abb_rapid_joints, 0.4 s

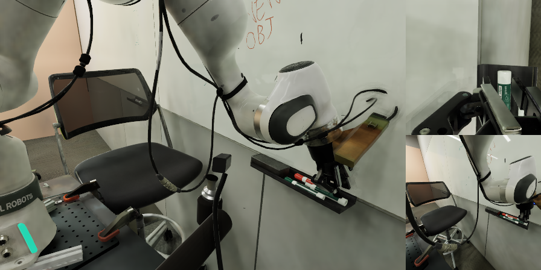R joints -46 40 8 -103 -22 172 -97, 611 -458 55, 38 -29 -88, -88 16 -44, 32. Camera -7 -585 395, 66 67 -35, 71 -70 0
MoveAbsJ [-46.3,40.4,8.4,-103.0,-22.4,172.0,-96.6], vmax, fine, tool0;
g_MoveTo 32.1;

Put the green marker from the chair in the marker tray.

MoveAbsJ [-55.7,25.5,16.2,-116.2,-19.4,168.8,-101.5], vmax, fine, tool0;
g_MoveTo 32.3;
